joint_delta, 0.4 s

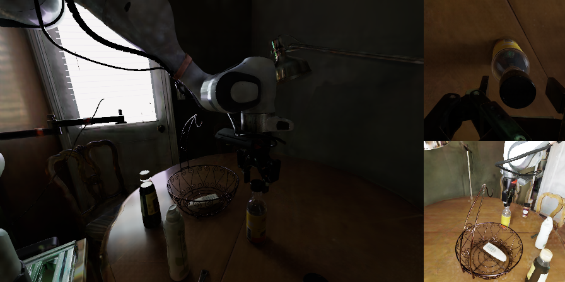R joints -1 13 -7 -116 1 129 -10, 579 -85 193, -2 0 -100, -1 100 0, 69. Camera 233 -406 466, 51 82 -27, 84 -54 -5

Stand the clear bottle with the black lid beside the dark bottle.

R500510501490502533499501
